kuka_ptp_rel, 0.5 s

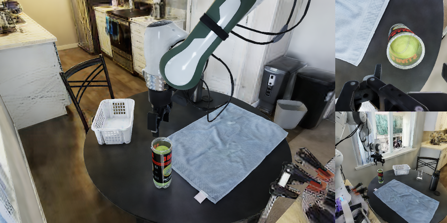R joints 22 36 7 -111 -8 147 4, 546 296 286, 1 -1 -100, -52 85 -1, 88. Camera 63 635 744, 67 -51 -55, -60 -80 1

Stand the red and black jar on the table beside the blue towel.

PTP_REL {A1 0.07, A2 0.03, A3 -0.08, A4 0.13, A5 0.06, A6 -0.10, A7 -0.05}
